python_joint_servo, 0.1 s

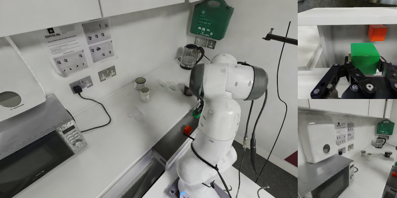R joints -21 8 -42 -141 36 146 -94, 241 -428 -19, 24 4 -97, -3 100 3, 51. Camera -16 332 770, 54 -51 -67, -70 -72 -1
arm.servo_j([-0.363, 0.144, -0.741, -2.461, 0.635, 2.557, -1.646])
arm.gripper.move(0.051)

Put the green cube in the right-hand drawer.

arm.servo_j([-0.415, 0.316, -0.657, -2.421, 0.824, 2.624, -1.789])
arm.gripper.move(0.011)
